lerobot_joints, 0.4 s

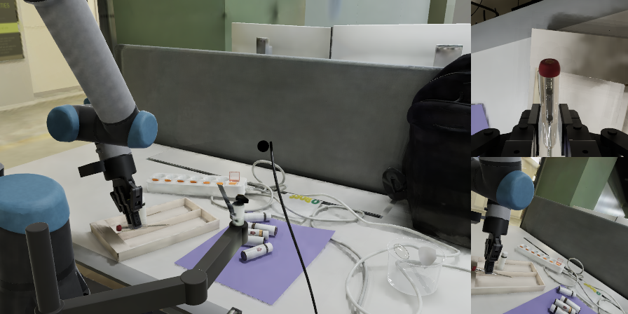R joints -168 -79 138 -139 -110 -152, 323 117 73, -9 -36 -93, 24 89 -38, 13. Camera -352 -606 566, 79 51 -33, 54 -84 0
{"j1.pos": -168.5, "j2.pos": -79.4, "j3.pos": 138.2, "j4.pos": -138.7, "j5.pos": -110.0, "j6.pos": -151.5, "grip.pos": 15}

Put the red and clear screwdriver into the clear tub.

{"j1.pos": -169.0, "j2.pos": -79.5, "j3.pos": 137.4, "j4.pos": -138.3, "j5.pos": -109.9, "j6.pos": -151.9, "grip.pos": 0}
